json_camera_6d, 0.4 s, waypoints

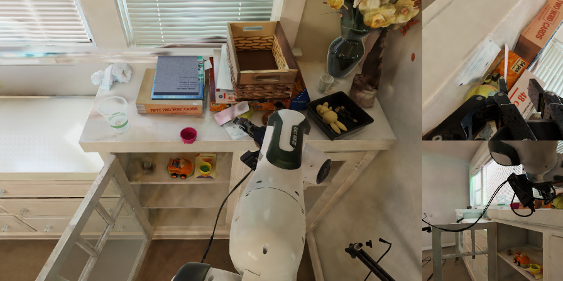R 98 -56 921, -52 -39 76, -61 -46 -65, 32. Camera 1143, 0 -61 -79
{"arm": {"position": [0.098, -0.056, 0.921], "rotation": [-0.599, 0.801, -0.003, -0.610, -0.459, -0.646], "gripper": 0.032}}

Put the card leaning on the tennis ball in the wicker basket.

{"arm": {"position": [0.084, -0.074, 0.946], "rotation": [-0.582, 0.813, 0.004, -0.609, -0.433, -0.664], "gripper": 0.031}}
